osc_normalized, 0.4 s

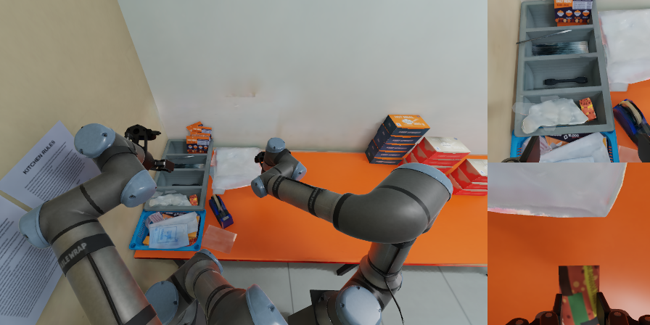R 524 -57 96, 2 5 -100, 38 -92 -4, 35. L 374 361 409, 46 -3 -89, -2 -100 2, 88. Camera -80 46 975, 66 1 -75, 2 -100 0

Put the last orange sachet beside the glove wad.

[-0.013, 0.679, 0.078, 0.043, 0.024, -0.119, 1.00, 0.000, 0.000, 0.000, 0.000, 0.000, 0.000, -1.00]
